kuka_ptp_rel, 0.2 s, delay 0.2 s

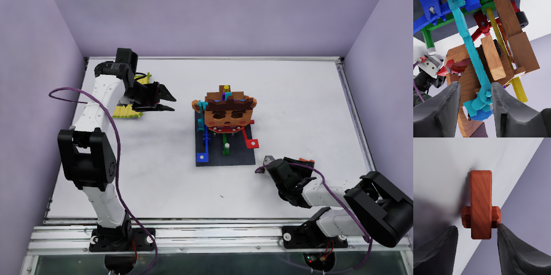R joints 37 75 10 6 52 -47, 228 -322 24, 72 -45 -53, 54 -12 83, 34. L joints -6 104 96 -64 29 -87, 387 155 194, 21 -51 -84, 94 -13 31, 29. Camera -164 54 954, 49 -2 -87, -2 -100 1

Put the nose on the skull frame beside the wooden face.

R: GRIP(34.5)
